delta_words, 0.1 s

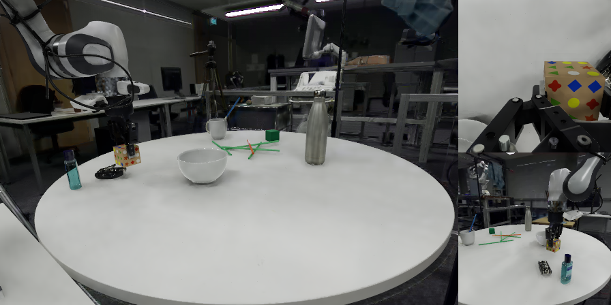R -309 203 718, 1 100 2, -74 0 67, 54. Camera 300, -1 28 96, 100 3 0

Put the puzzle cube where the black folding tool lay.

R right 2 up 21 away 71 tipnear 1 ccw 8 tipleft 1 close 40
